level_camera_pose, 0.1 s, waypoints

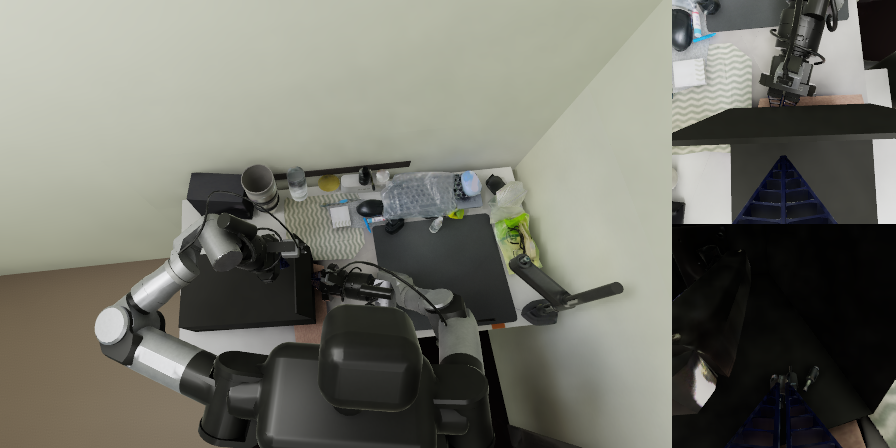R -108 1340 288, -94 27 20, 21 0 98, 7. L -139 1088 270, 48 88 3, 6 0 -100, 0. Camera 1359, 0 94 34, 100 0 0
R473835322406527520521500598007 L465772318548588503506500400000

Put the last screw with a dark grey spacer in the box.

R473835322406528520521500598021 L465772317547588503507500400000
